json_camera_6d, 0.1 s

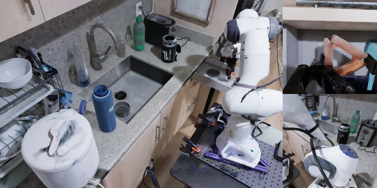R 653 -133 1565, 23 79 57, -57 58 -58, 78. Camera 1095, 0 -70 -71
{"arm": {"position": [0.653, -0.133, 1.565], "rotation": [0.788, 0.195, -0.584, -0.572, 0.583, -0.577], "gripper": 0.078}}

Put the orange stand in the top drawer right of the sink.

{"arm": {"position": [0.653, -0.116, 1.595], "rotation": [0.790, 0.215, -0.574, -0.576, 0.579, -0.577], "gripper": 0.037}}
